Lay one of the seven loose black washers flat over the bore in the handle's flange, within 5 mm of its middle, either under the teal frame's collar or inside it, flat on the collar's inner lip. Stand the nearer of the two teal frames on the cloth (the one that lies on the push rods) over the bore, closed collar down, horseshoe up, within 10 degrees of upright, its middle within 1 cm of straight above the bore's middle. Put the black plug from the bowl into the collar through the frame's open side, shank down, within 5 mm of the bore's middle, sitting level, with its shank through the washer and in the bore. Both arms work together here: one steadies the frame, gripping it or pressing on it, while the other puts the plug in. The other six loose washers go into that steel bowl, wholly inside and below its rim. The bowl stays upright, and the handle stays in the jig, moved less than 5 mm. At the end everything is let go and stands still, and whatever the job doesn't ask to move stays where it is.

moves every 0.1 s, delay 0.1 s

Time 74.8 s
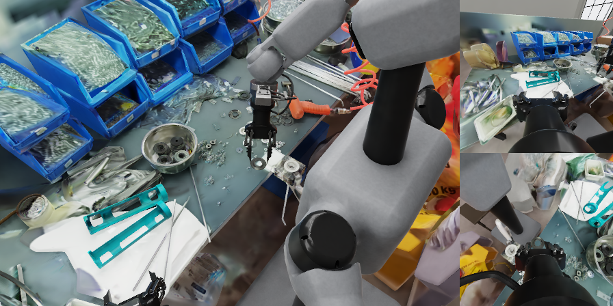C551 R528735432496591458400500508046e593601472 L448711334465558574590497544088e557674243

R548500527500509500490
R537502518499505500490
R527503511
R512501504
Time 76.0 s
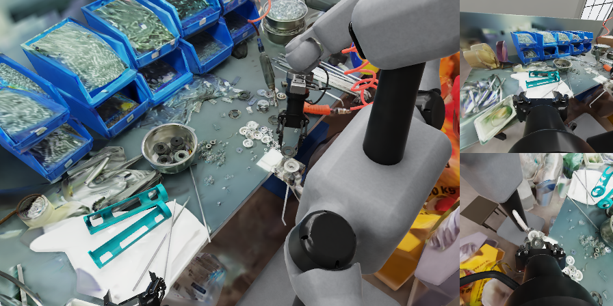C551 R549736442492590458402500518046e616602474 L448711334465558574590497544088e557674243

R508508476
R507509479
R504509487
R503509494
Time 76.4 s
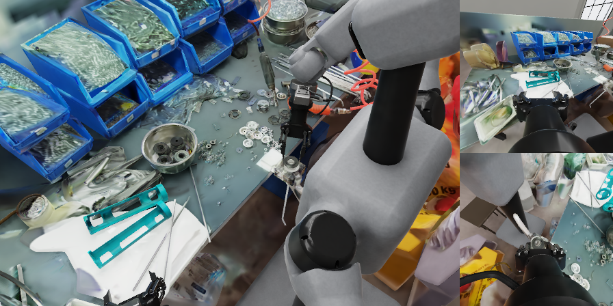C551 R550739434492590458402500519046e615602474 L448711334465558574590497544088e557674243

R501505499
R501502499
hold
hold
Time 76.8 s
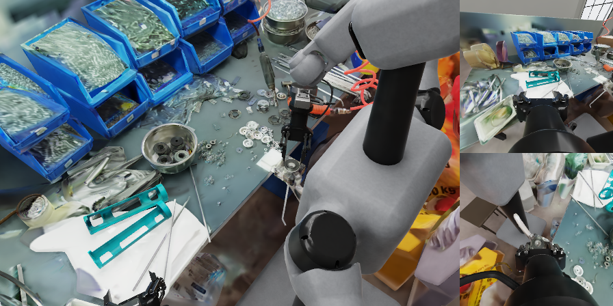C551 R551741433492590458402500518046e614603475 L448711334465558574590497544088e557674243

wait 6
R500500500500500500515
R500500500500500500515
R500500500500500500511
hold
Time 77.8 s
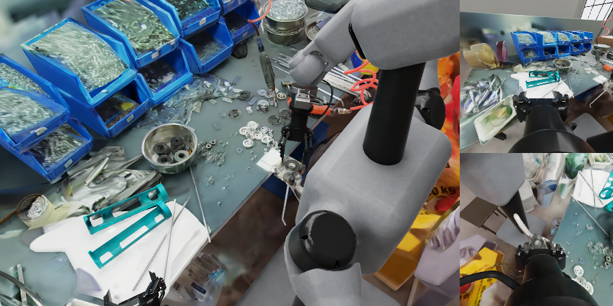C551 R551741433492590458402500518057e614603475 L448711334465558574590497544088e557674243

hold
hold
hold
R502485502 L498503507496506500477
R504470503 L496505514493512501477
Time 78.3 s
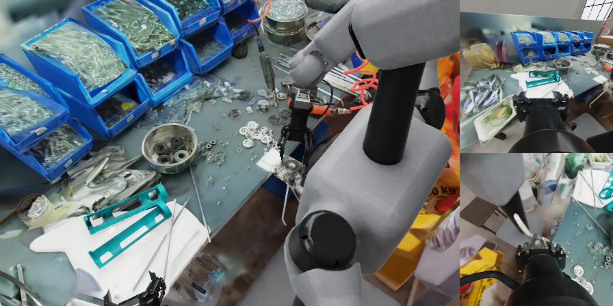C551 R551740433493590458402501518059e616603474 L448711335466558574590498543085e554673243

R506471508495508504500 L492508523489518502484e444467492
R509479511489516507500 L491511526486522502500e430462497
R514485513485520508500 L491513529484524502500
R515487516485521508500 L489511528484524502500
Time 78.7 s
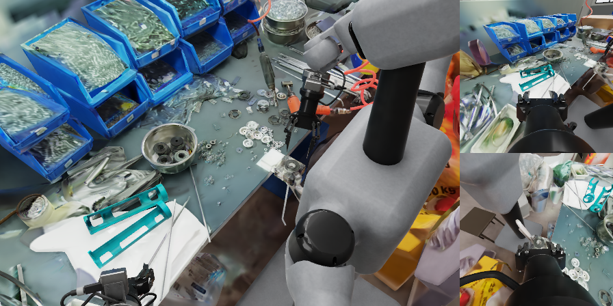C551 R554730436480585450405497532059e634603469 L445715344484570570598506516066e532663242

R516488519486521508500 L489510529485524502500
R516488520487521508500 L488510530485523502500
R516489520487521508500 L489510530485523502500
R517490520487520507500 L489509531486524502500
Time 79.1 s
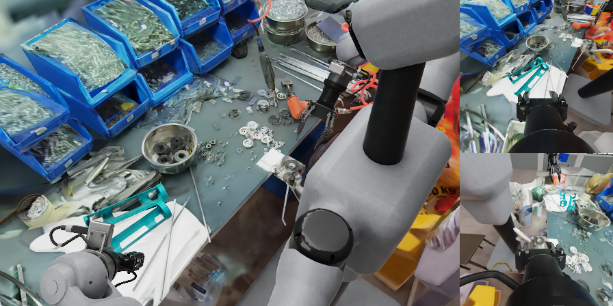C551 R560725441458571443417496556059e650606462 L442719354502583556598508484066e505658249

R514493517489516505500e520507488 L488510531486524502500
R511495513492512503500e522512490 L488511530485523502500
R504497507496506503500 L489513530485523502500
R502499504 L489514529486524502500
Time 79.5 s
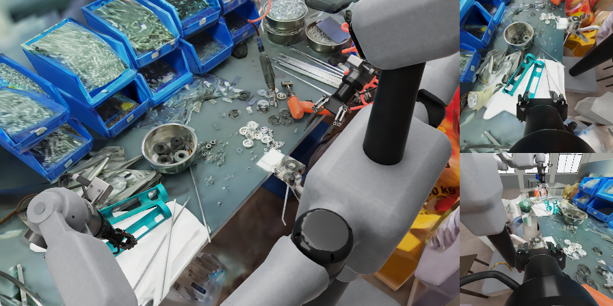C551 R565722447439557445433500574059e658607457 L438724367516594529584502446066e477657270

R500500501e513510496 L491514522488519501500
Re516512495 L492511515490514501500
L494506506495507501500
L497501501
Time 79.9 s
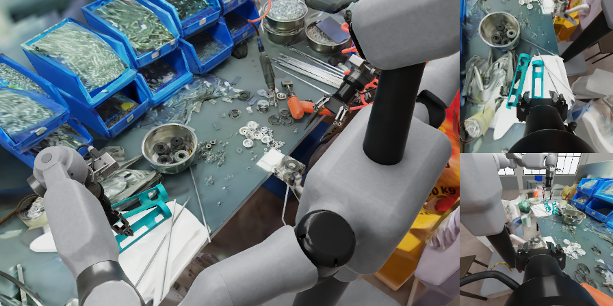C551 R565722447438557445434500575059e661610456 L436729376520597511568494427066e464651289

L498500499
hold
hold
hold
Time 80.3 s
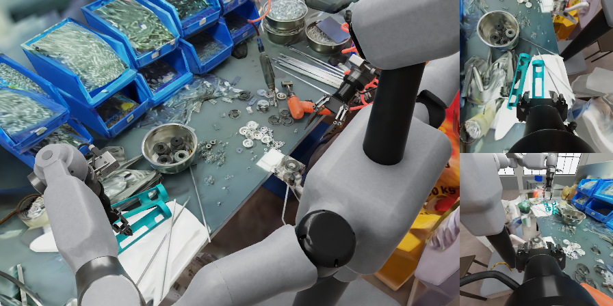C551 R565721448438556445434500575059e661610456 L435730376520598509567494426066e463650290

hold
hold
hold
L501511501498500498500
L503522503496501496500
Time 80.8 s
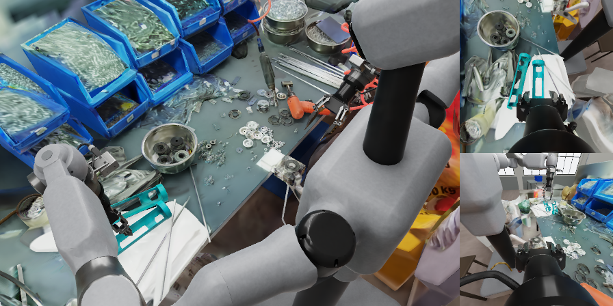C551 R565721448438556445434500575059e662611456 L435730376520598509567493426066e463650291

L505528503496502496500
L505526502498501498500e496493512
L505522500e498490507
L504519498
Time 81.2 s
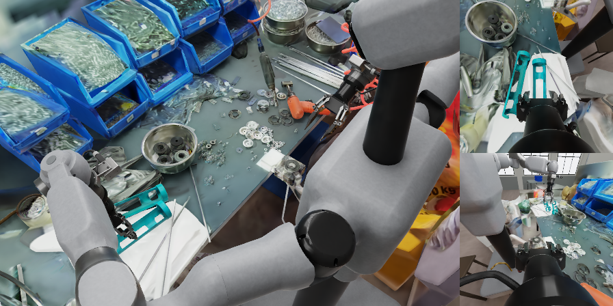C551 R565721448438556445433500575059e662611456 L436740378524597506566489425066e461650296

L504511500499501500460
L504504500499501499460
L503501500500500499466
L502501500500500500469
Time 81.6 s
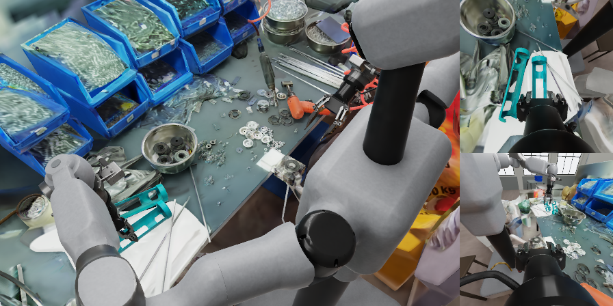C551 R565721448438556445433500575059e662611456 L437743377524597505565488425052e461649296

L502501500500500500469
L502501500500500500469
L501487500
L501474500
L499467502e503479500
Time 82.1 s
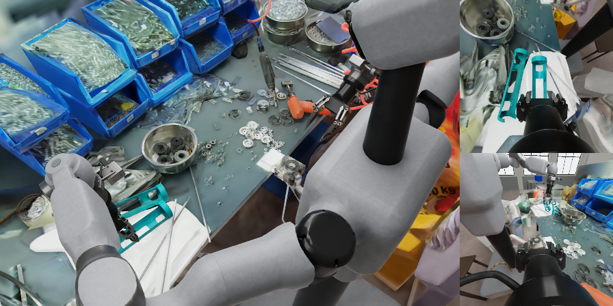C551 R565721448438556445433500575059e662611456 L438741377524597504565487425052e461648296

L498467503e504476501
L497481500
L498493501
hold
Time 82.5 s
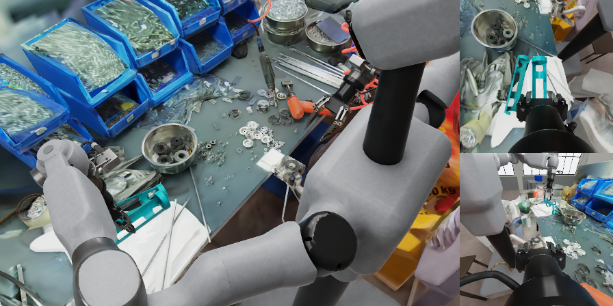C551 R565721448438556445433500575059e662611456 L437731377524597506566488425052e462642296

hold
hold
L501494505503503505490
L502489510505506510490
L504482516509510516490
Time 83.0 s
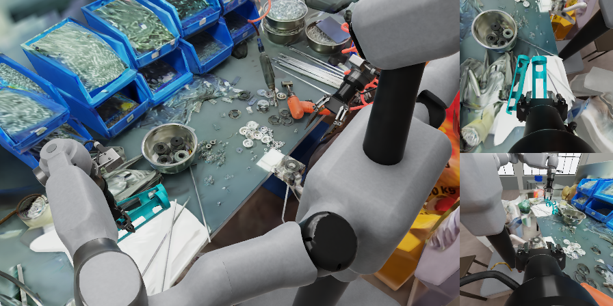C551 R565721448438556445433500575059e662611456 L437730378519598507564493423052e463642294

L505478520511513521490e515490474
L509475520512514522490e517492473
L510477519511514521490
L511479519511513521490
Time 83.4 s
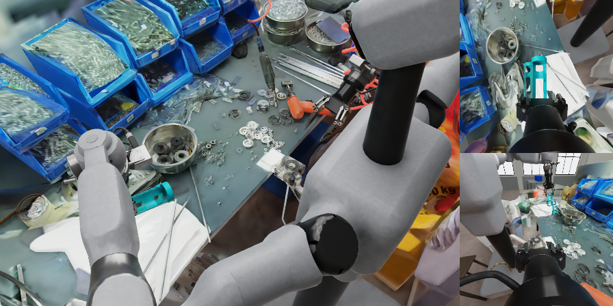C551 R565721448438556445433500575059e662611456 L438722386492597521547522415052e469640284

L511480520512513521490
L514480521512513521490
L514481521512513521490
L519481526511516520490
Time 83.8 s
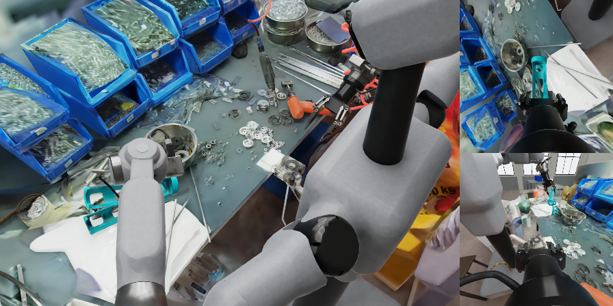C551 R565721448438556445433500575059e662611456 L440713395468586541520548415052e474644275

L523481529509518518490
L527481534508519518490
L529482535508519517490
L534487535508520517490
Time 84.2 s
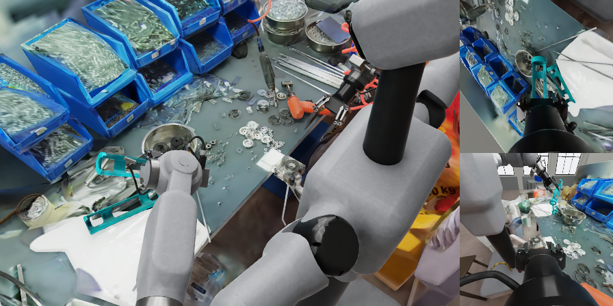C551 R565721448438556445433500575059e662611456 L448704407459568561483560422052e476646272

L535489535508520517490
L539493531507520516490
L540493529507519517490
L545496525507521514490
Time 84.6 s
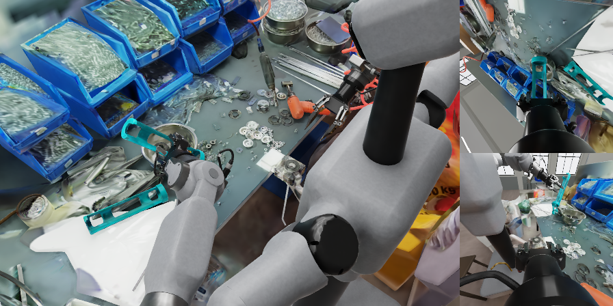C551 R565721448438556445433500575059e662611456 L462698422464549579447559439052e474646274

L549498524507523512490
L548499519507523511490
L551500516506523511490
L552501513506523511490
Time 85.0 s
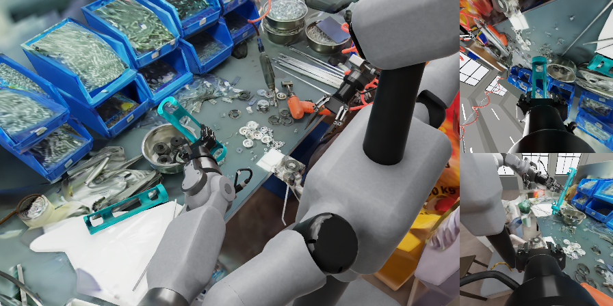C551 R565721448438556445433500575059e662611456 L481696431485534593420551469052e472646277

L554502512506524511490
L551504510506523511490
L550503509507523512490
L550504505507523510490
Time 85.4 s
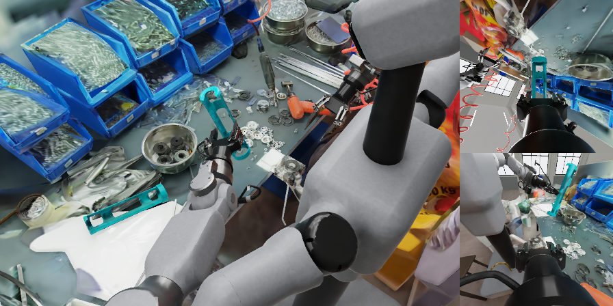C551 R565721448438556445433500575059e662611456 L504696436514524596407536504052e468645283

L549505503507523509490
L547506501507524509490
L547507499507524509490
L546508498507524509490e486502535
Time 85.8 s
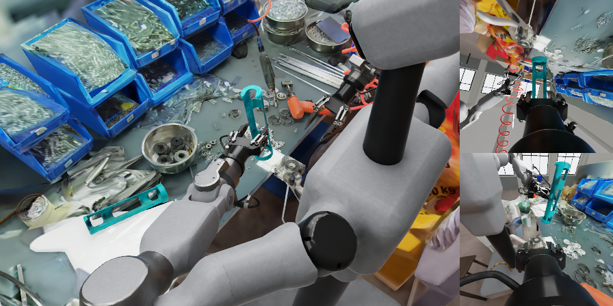C551 R565721448438556445433500575059e662611456 L526697437544518588411520541052e462644295

L549507497507525509490e487503540
L545506498508523508490
L543506498508522507490
L531510502504514505490
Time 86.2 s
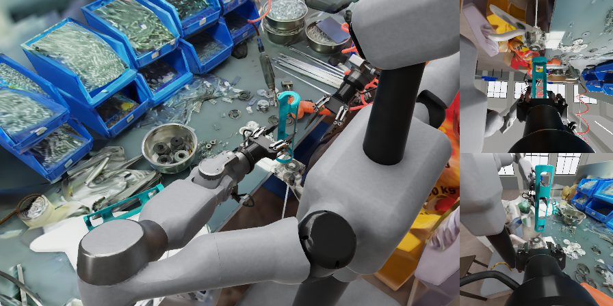C551 R565721448438556445433500575059e662611456 L546700435570517569429504571052e457644311

L520512506502506502490
L509507504
L503502501
hold
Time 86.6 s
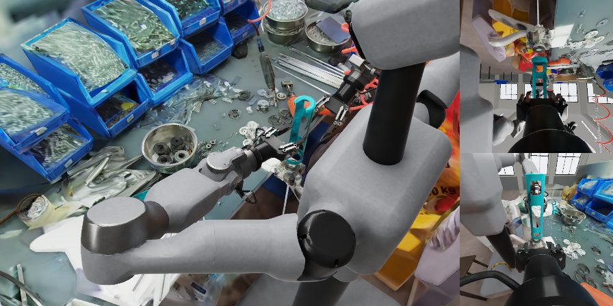C551 R565721448438556445433500575059e662611456 L553704436576517563436500577052e456645322

hold
hold
hold
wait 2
R497494498500500500479 L499509500498500500490
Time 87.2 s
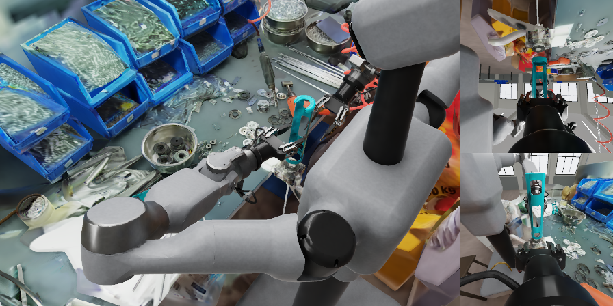C551 R565721448438556445433500575059e662611455 L553704436576517563436499577052e456645322

R494489495500500500479 L499519499497500499490
R489480490501499500485 L500518499
R487476487e508495485 L500513499
R486473486e509496484 L500508499
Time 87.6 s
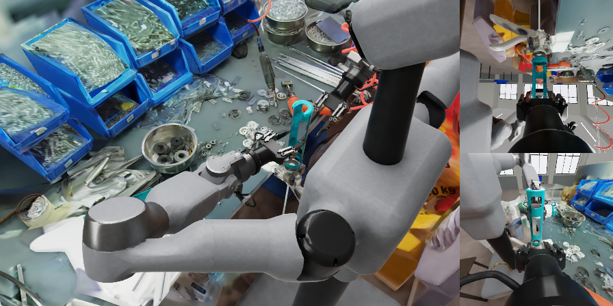C551 R563718446439557445434500575039e662609453 L553708436576518563436502577052e455647323

R485472485 L500507499
R487477487 L500506500e499509497
R490481489 L500506500e499510496
R494488492 L499503500
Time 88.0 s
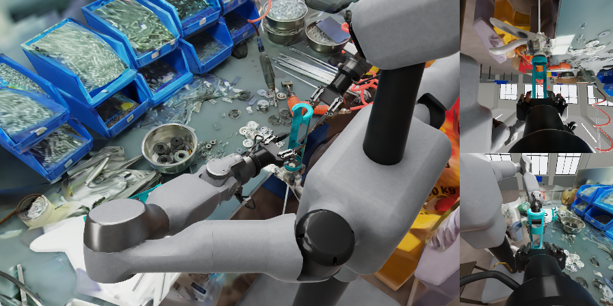C551 R557706441439557445434500575038e664606447 L553711436576518562436502577052e455650324

R496493495
R498496497
R499498498
R499499498
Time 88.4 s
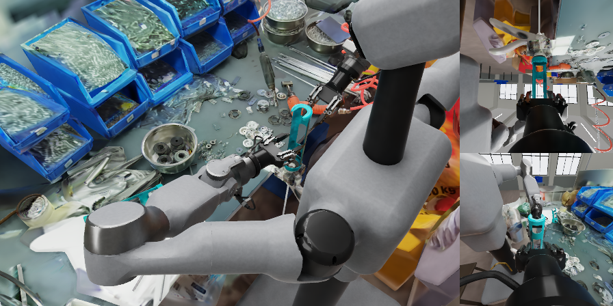C551 R556704440439557445433500575038e664605446 L553712436576518563436502577052e455651323

R499499498
hold
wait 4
L500500500499500500517
L500500500499500500517
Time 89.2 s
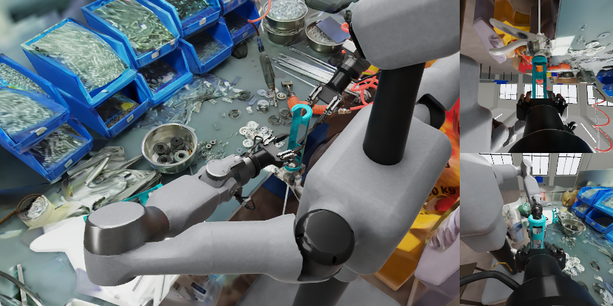C551 R556704439439557445433500574038e664605445 L552712436576518563436502577052e455651323

L500499500500500500514
hold
hold
hold
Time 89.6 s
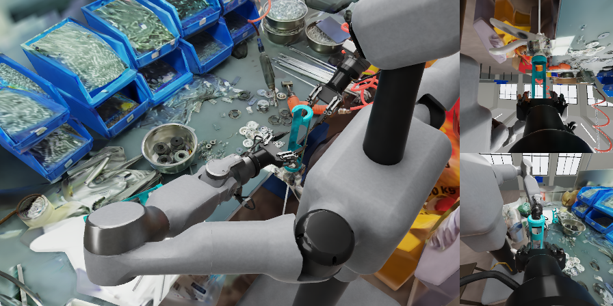C551 R556704439439557445433500574038e664605445 L552712436576518563436502577068e455651322

hold
L489498490
L477495480
L468493482498495498500
L468492487496492496500
L472493495492486492500
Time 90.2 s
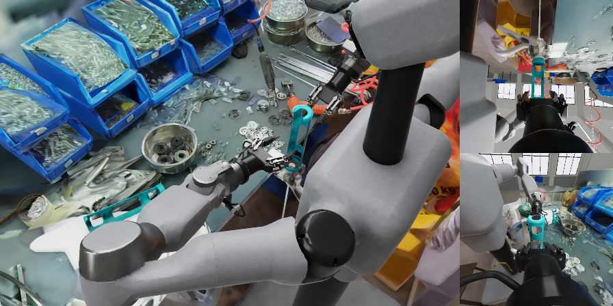C551 R556704439439557445433500574038e664605445 L543710430574518565433505574068e457649310

L475493502488481488500
L479493503487480487500
L479493504488480487500
L479493505488480487500
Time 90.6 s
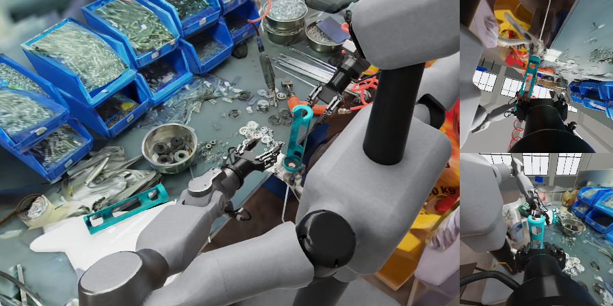C551 R556704439439557445433500574038e664605445 L531707431557520580419529551068e461648297

L479494506488480487500
L478494507489480487489
L476494507489481487489
L474495509489481486492
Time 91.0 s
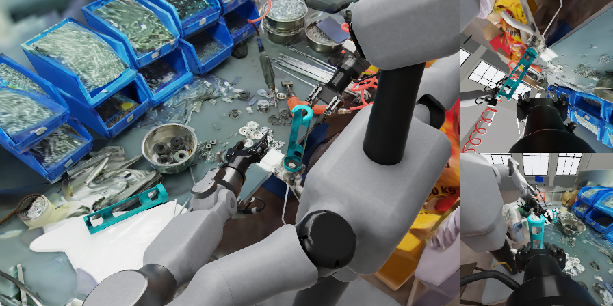C551 R556704439439557445433500574038e664605445 L521706434535526590416552517062e464648290

L472495511489481486500
L472497511489482486500
L472497512489482487500
L471499512489481486500
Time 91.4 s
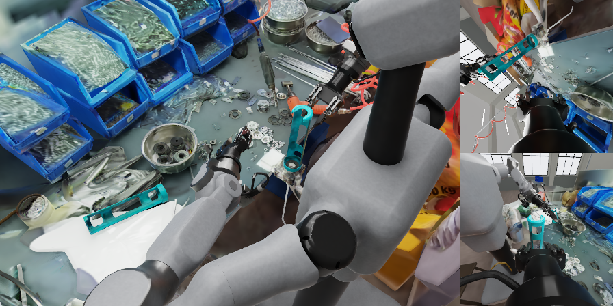C551 R556704439439557445433500574038e664605445 L508706438515538591430570482057e464647291

L471499511490482486500
R500500500500500500530 L469502510489483485500
R500500500500500500530 L467502509488483484500
R500500500500500500520 L466503509488484484500
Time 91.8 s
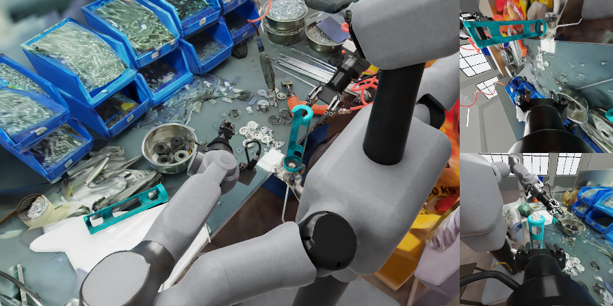C551 R556704439439557445433500574054e664605445 L496708441502553585457577453057e462644296

R500500500500500500505 L466504508489485483500
L465507507489484483500
L465508506488484483500
L467510507488484482500
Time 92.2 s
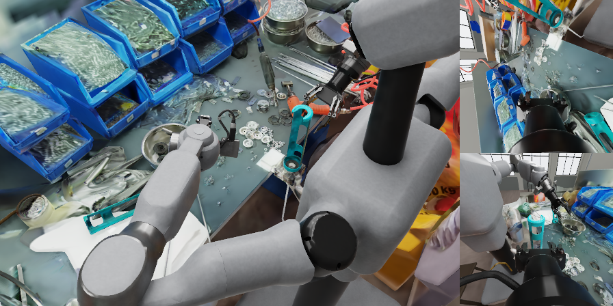C551 R556704439439557445433500574067e664605445 L484711443499568574491573433057e460641302

L466511508488484482500
R496505496 L467513508488484482500
R492509493 L467514509488483482500
R491512489 L470516510488484481500
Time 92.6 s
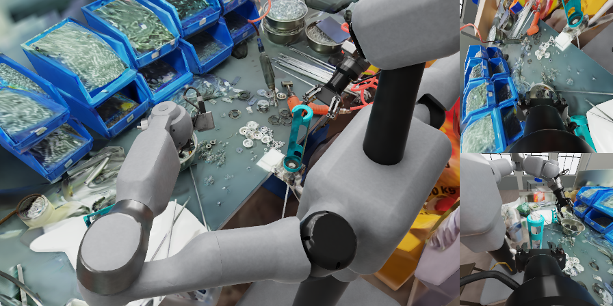C551 R554705439438557446434499575067e664606447 L472717445504580560526557422057e458641311

R490512489 L472516511489485480500
R491511489 L473518512490485480500
R492510490 L474519513490484480500
R495506493 L476521514489485480500
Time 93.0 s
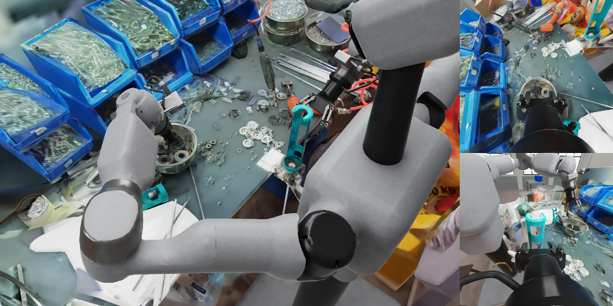C551 R550709435438557446434499575067e663609452 L463723448518586548556531423057e456644323

R499502496 L476521515489485480500
L480518512492487484500
L483514509494490488500
L491507505497495493500
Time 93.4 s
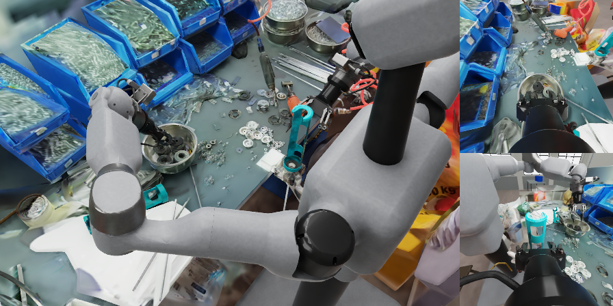C551 R549710434439557445433500574067e663610453 L456731453532586541574504433057e455649336

L496503504
hold
hold
hold
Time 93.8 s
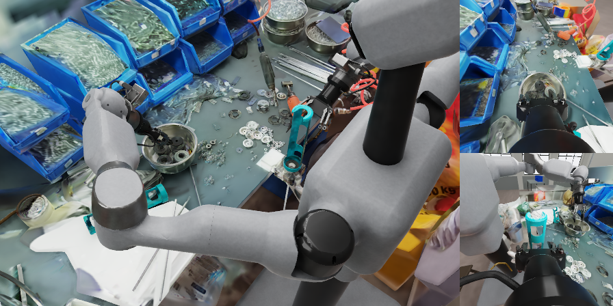C551 R550710434439557445433500574067e663610453 L454732454534585540576500435057e455652339

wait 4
L507510506
L514521513
L516523512
L512519509
L507513507
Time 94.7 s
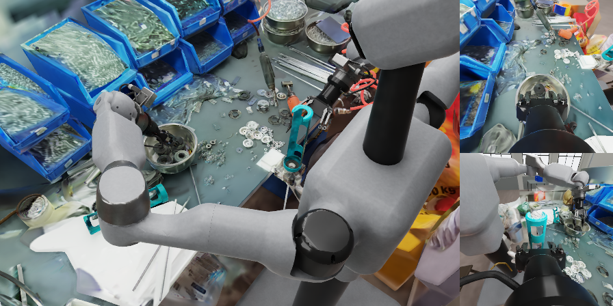C551 R550710434439557445433500574067e663610454 L459739458534585540576500435057e456655343

L505512505
L501506503
L500502501
hold
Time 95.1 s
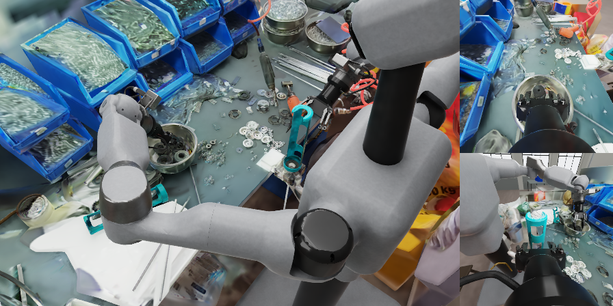C551 R550710434439557445433500574067e663610454 L461742460535585540576500435057e456657345

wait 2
L498500500
L498500499
L498500499500500501463
L499500500500500501463
L500500500500500500475
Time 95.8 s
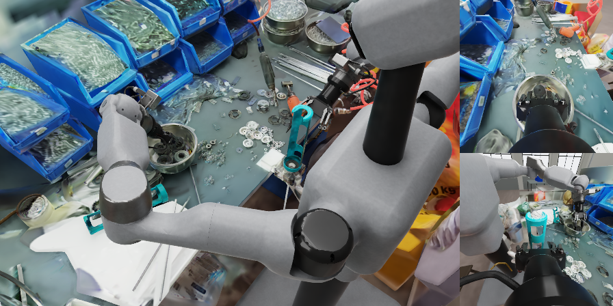C551 R550710434439557445433500574067e663610454 L461743460534585540576500435044e456657345

L500500499500500500480
L499500499500500500480
L499500499500500500480
L500486500
L500472500
L499465502
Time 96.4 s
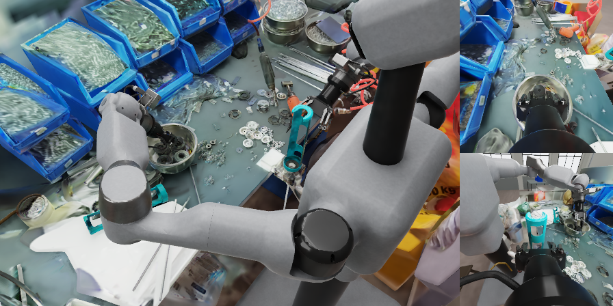C551 R550710434439557445433500574067e663610454 L460740460534585540576500435041e456656344

L500467502
L500481501
L500492501e501491501
L501500499e501494501
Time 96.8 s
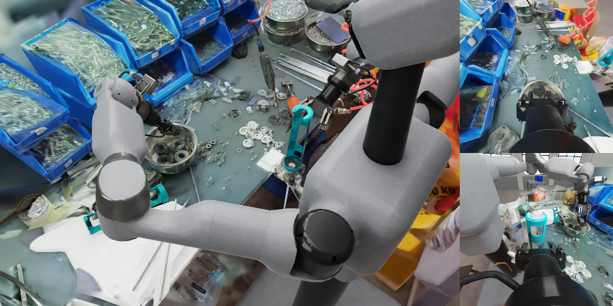C551 R550710434439557445433500574067e663610454 L460729460534585541576501435041e456651343

hold
hold
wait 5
R501500499 L514497490500501500490
R502500499 L529493480
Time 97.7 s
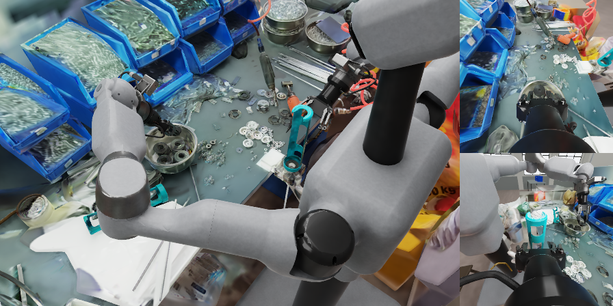C551 R550710434439557445433500574067e663610454 L461729459534585540576501435041e456649342

R501500500500500500471 L546493471500503500490
R500500500500500500471 L558495468500505500490
R500500500500500500479 L564497466500505499490e501487469
R500500500500500500486 L564498466500504499490e502485473
